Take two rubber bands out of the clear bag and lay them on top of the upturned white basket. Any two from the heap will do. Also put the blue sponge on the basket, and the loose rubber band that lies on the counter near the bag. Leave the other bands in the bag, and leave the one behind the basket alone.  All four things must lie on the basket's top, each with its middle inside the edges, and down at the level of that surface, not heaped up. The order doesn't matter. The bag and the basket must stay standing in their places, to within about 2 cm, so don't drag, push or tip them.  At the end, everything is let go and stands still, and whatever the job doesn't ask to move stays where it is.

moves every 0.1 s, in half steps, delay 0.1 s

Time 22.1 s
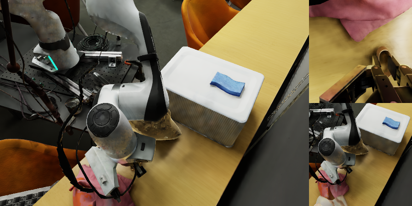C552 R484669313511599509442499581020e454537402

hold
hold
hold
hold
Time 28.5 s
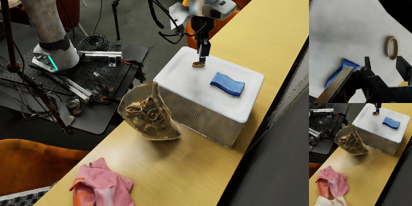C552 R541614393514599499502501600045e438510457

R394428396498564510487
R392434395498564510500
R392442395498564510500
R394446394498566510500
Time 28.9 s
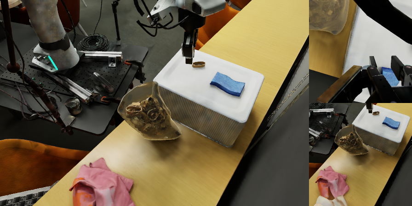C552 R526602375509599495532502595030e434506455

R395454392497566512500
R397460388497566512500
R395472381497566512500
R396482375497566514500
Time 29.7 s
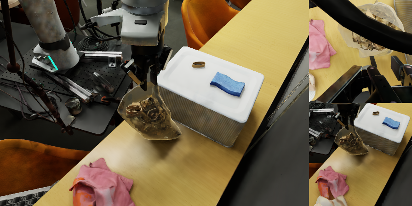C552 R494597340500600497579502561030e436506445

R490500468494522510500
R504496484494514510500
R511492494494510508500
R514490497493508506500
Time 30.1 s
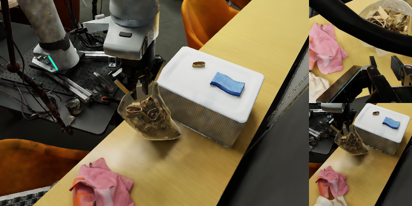C552 R490598335497600497584504554030e439507442

R512490496493508506500
R510490496494508504500
R508492497496506505500
R505494498497504503500
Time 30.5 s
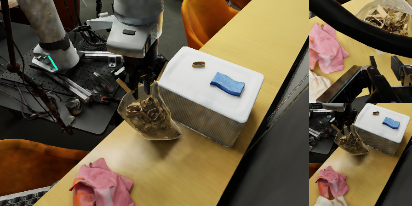C552 R491598335496600496585506552030e440508443

hold
hold
R496498498
R496498498
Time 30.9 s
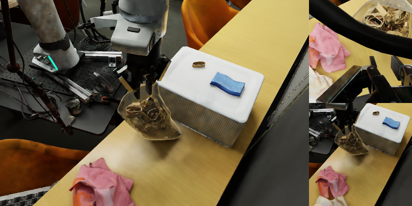C552 R492597335494600494586508550030e441509443

hold
hold
hold
hold
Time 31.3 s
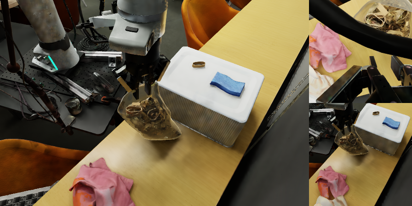C552 R491597334494600494586508550030e441509444

R501502503
hold
R485506520
R470512535
R459530548
R456546553500496500500
R462560545499494497500
R467568532497494497500
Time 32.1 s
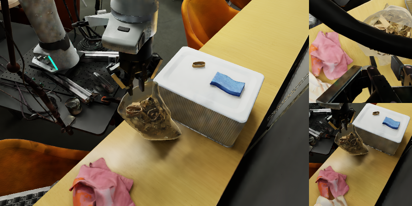C552 R486600340493600496587508549030e439509448

R476566516497494497500
R482562506497496497500
R492556499497496497500
R496552494497496497500
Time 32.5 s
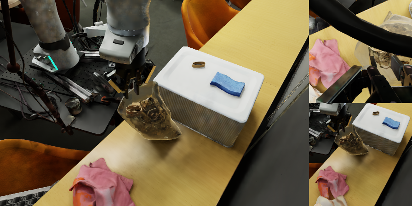C552 R482609344493600497586508550030e439509450

R498550488494496498500
R497548486494496498500
R497548486494496498500
R497550486
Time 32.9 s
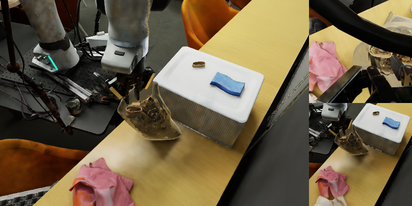C552 R482616344494600497586507550030e440509449

R495550485
R493550484
R493548484496496500500
R492548484494498500500
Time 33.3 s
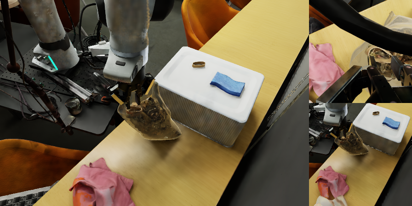C552 R482622344494600497586506550030e442510447

R492536484493498501500
R492524484493496501500
R493514484493496501500
R495510485494496500500
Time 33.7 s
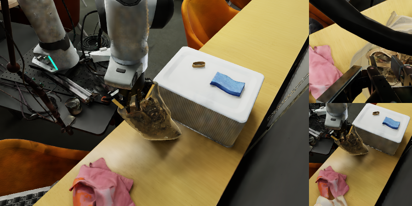C552 R482627344494600497586506550030e443512446

R495508485494496500500
R495508485494496500500
R494508489
R496508494
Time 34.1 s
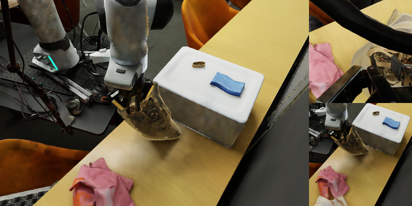C552 R482627343495600496586507551030e444512446

R497506497497500501469
R498504499499500502469
R500502500500500500471
R501500503500500500481
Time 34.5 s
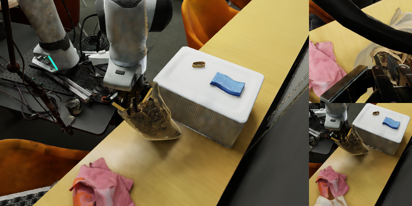C552 R481628342494600494585508551014e444512446

R503500503500500500491
R500500504
hold
hold
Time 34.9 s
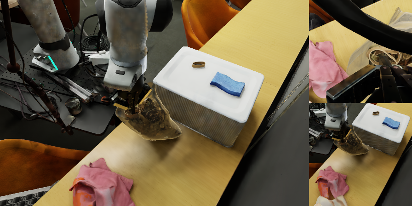C552 R481628342494600494585508552000e444512446

hold
R501492503
R501486503
R501480503502496501500
R501472503503494503500
R499468502502490505500
R497464501503486508500
R496462500503484508500
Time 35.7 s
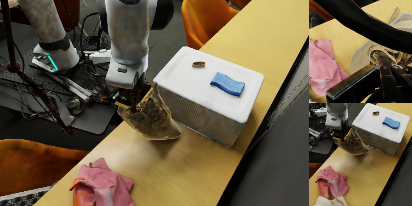C552 R482626342494600494584508554000e444512447

R496462500505486509500
R495468502504490506531
R495474502505494504531
R495480502503496503529
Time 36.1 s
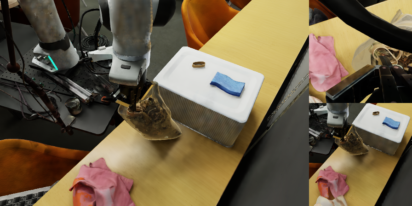C552 R482624342492599493580510559006e443512447

R495482502503498503520
R497482503503498503510
R497482503
R498484504
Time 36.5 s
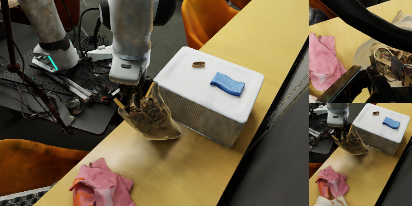C552 R482623342491599493580511560031e443512448

R498488504
R500494504
R500498504
R503500503
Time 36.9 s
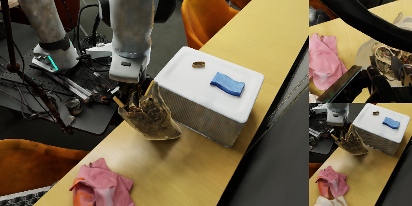C552 R481621342490599494579512560031e443512448

hold
hold
hold
hold
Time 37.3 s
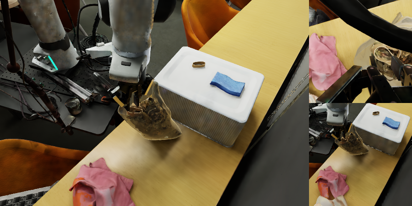C552 R482621342491599494579511561031e442511447

hold
hold
hold
R498508499500504500500
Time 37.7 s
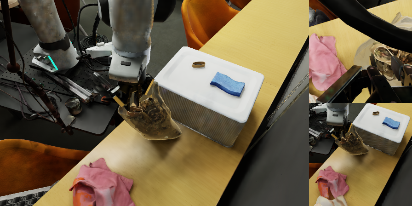C552 R482621342491599495579511560031e442511447

R497512497498508499500
R496518494496510498500
R495522491494512498500
R494524489493512497500
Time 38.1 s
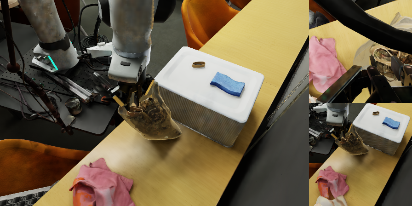C552 R481622343490599495581511557031e442511447

R497526486490514498500
R498528484491510496500
R499528482492508499500
R499528482492504499500
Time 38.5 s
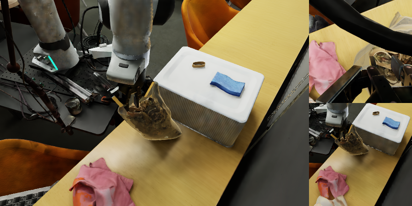C552 R481624344491599495584511553031e443511447

R499528480492504499500
R499524480492502499500
R498520480492502499500
R498516480492502499500
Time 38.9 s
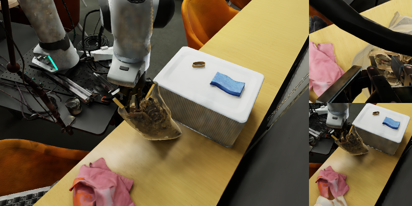C552 R481626344491599495585510552031e443512447

R496512479494502500500
R496512479493502501500
R496512479493502501500
R497512481493500501500
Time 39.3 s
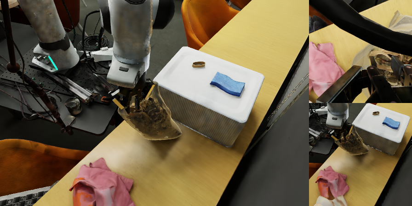C552 R481627343491599494585510551031e444512447

R497508486
R499504493
hold
hold
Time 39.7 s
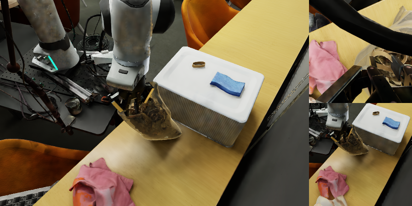C552 R481628341490599491585513550031e446514448

R504496502
R506496502
R506496502
R503496503
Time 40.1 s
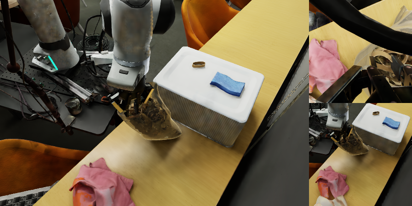C552 R481628341490599491585513551031e446515448

R501498503
R500498504
R500498504
R500498504
R502494505
R501492507
R503488510
R502486512
R501484513
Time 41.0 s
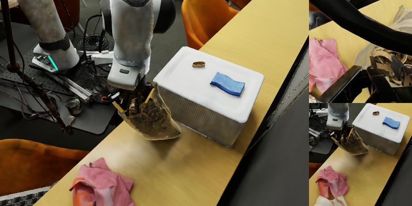C552 R481628341491599491585513552031e446515448

R500484515
R498486514
R497490514
R495494513
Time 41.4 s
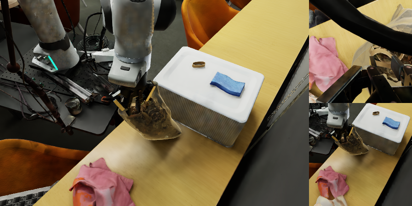C552 R482626341491599490585513552031e446514449

R493494512
R493494512
R494496510
R494498508
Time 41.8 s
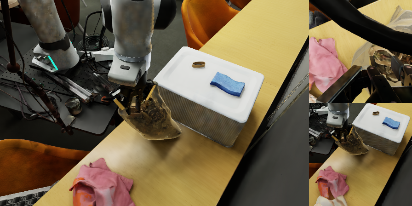C552 R482626342491599491585512552031e445514449

R493500506
R495500502
hold
hold
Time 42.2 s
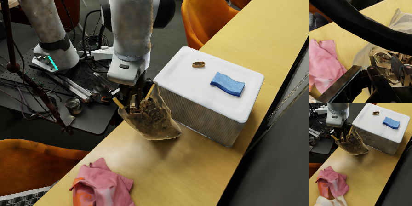C552 R482626343491599492585512552031e444513449

hold
hold
R500500496
R499500491
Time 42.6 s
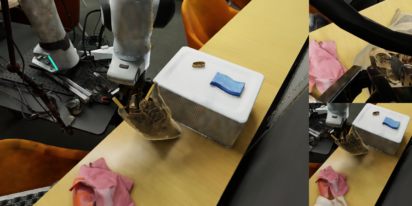C552 R481625343491599492585512551031e444513449

R500502489
R499504487
R499508487
R500510485
R501510487
R503510488
R505510489
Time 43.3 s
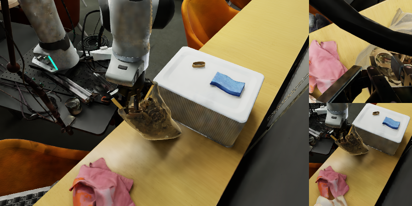C552 R481626342491599492585512551031e444513449

R505508489
R505508489
R505506489
R505504489
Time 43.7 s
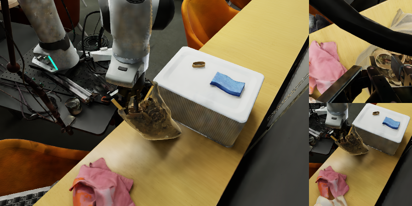C552 R481627342490599492585512551031e445513448

R506502492
R504500495
hold
hold
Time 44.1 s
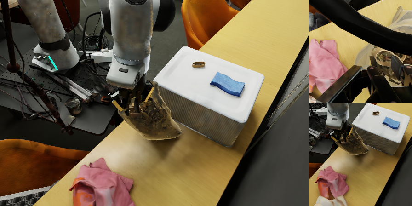C552 R481627341491599492585512551031e445514447

hold
hold
hold
R496504498
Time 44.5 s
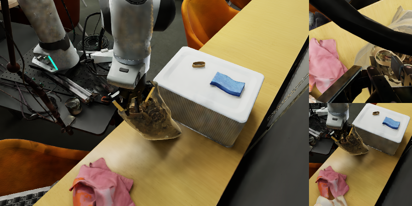C552 R481627341491599492585512552031e445514447

R496506498
R494508498
R494510498
R496512498
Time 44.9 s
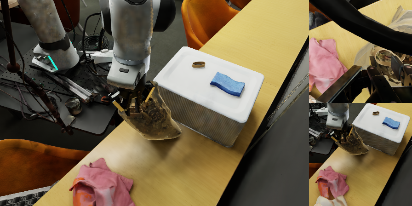C552 R481627341491599492585512552031e445514448

R496512498
R496510498
R496506498
R496504498
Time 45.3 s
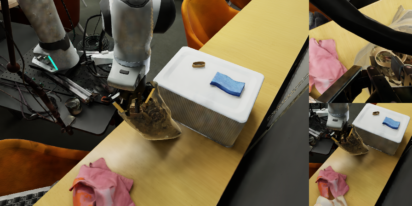C552 R481628341491599492585512552031e446514447

R496504498
R496504500
R496502500
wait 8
R502500501500500500469
R502500501500500500469
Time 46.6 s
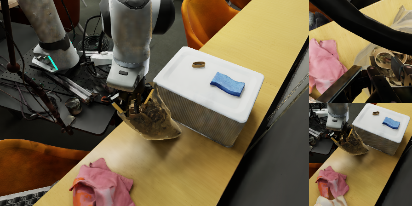C552 R481629341491599492585512551029e446515447

R502500501500500500471
R502500501500500500479
R502500501500500500479
R502500501500500500479
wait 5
R502488501
R503474503
R505460504
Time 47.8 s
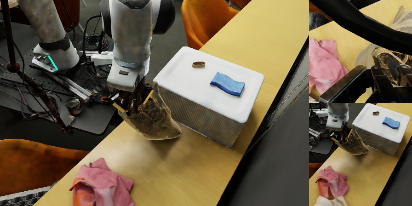C552 R481628341491599491585512552021e446515448

R505450504
R501446507
R498446510
R497444512
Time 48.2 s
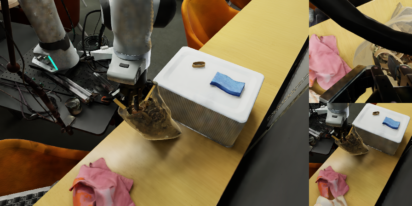C552 R482623340492599489585512552021e445514450

R497442512506504502490
R499438513506504502490
R500434515506504502490
R502428516506504502490
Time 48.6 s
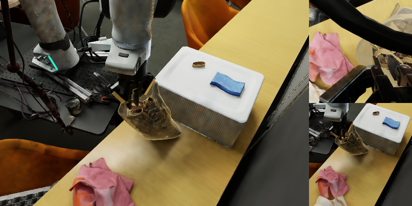C552 R483616340492599489584513553021e443513452

R503422519506504500490
R510412528506504500490
R515404538506506500490
R533398568506506500490
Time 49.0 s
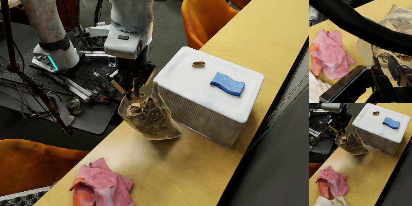C552 R484606342492599489584513553021e440511455

R548394593506506502490
R562412612506504502490
R567430621505504504490
R568468619502506505490
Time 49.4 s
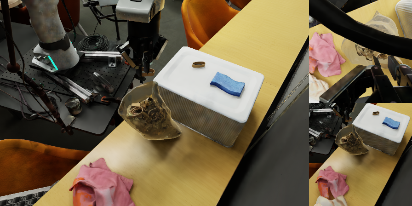C552 R493594354494599491584510553021e435510462

R568496612501506507490
R575534606500508506490
R585562604500508506490
R586590596500508506490
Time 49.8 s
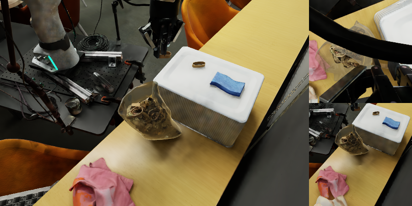C552 R505594372494599492584510554021e433511469

R589606584498506506490
R579612560497506503490
R568612541497508503490
R545592516497508503490
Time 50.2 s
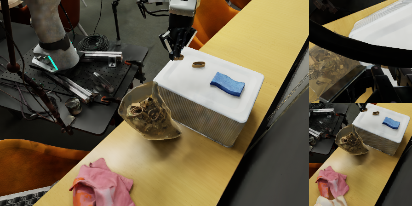C552 R518611387492599493583511554021e438518473

R528572501497508503490
R516550492497508501490
R512538492500506500490
R509520493
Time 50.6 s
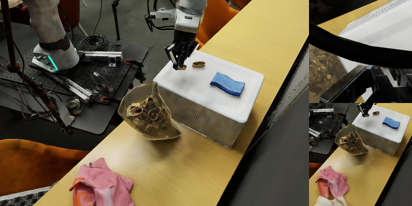C552 R521623389491599491584512553021e443524474

R509508495
R508500497
R508498497
R508498497
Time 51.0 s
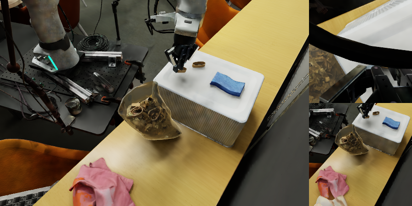C552 R521625389491599491584512553020e444525474

R505498498
R503500499500504500521
R502502501500504500521
R499502502500502500521
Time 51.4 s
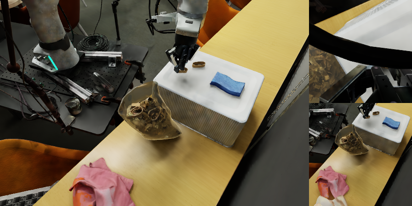C552 R522625388491599491585512552024e445525473

R499502502500502500514
R499500502500500500505
hold
hold
